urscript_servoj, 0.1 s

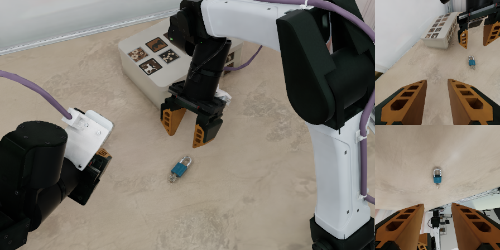R joints 16 113 88 -78 -29 67, 289 -142 92, -32 41 -85, -82 -58 3, 45. L joints -53 74 43 -2 -17 13, 273 27 163, 71 -45 -53, -67 -66 -33, 34. Camera -120 -12 697, 57 -19 -80, -33 -94 -1
servoj([0.2810, 1.9733, 1.5391, -1.3660, -0.5059, 1.1769]) # right
rq_move(131) # right
servoj([-0.9297, 1.2987, 0.7564, -0.0410, -0.3023, 0.2234]) # left
rq_move(162) # left

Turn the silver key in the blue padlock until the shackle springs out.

halt
